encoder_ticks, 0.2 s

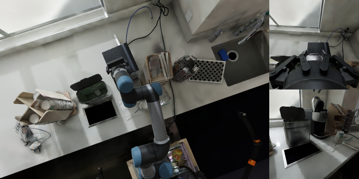R joints -186 -56 32 -108 -84 -6, 848 71 499, 67 4 -74, 5 -100 -1, 57. Camera 534 61 1531, 11 -4 -99, -35 -93 0
-68,1416,2407,823,1094,1975,57

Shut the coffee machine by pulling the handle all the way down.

-67,1417,2408,824,1093,1976,58
